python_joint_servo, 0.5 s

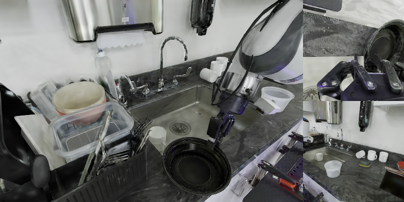R joints 33 -2 12 -154 62 156 -21, 298 331 188, -7 42 -91, -12 90 42, 43. Camera 114 668 550, 73 -46 -51, -55 -84 -3
arm.servo_j([0.579, -0.026, 0.209, -2.682, 1.083, 2.731, -0.364])
arm.gripper.move(0.043)

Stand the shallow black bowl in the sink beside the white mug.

arm.servo_j([0.583, 0.012, 0.213, -2.665, 1.119, 2.750, -0.421])
